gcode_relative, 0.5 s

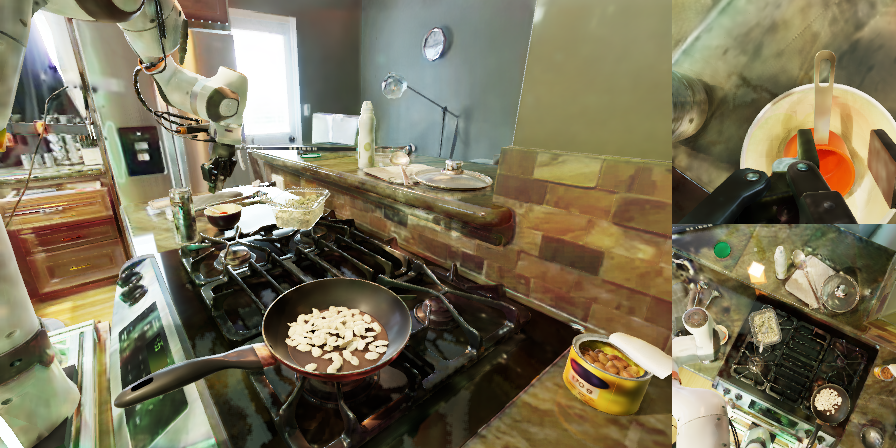R 419 492 128, -20 25 -95, 80 60 0, 32. Camera 197 -540 373, 50 79 -35, 84 -54 -1

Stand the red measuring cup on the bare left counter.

G91 G1 X-3.5 Y1.5 Z-37.9 A0.0 B0.0 C0.0 S32.0
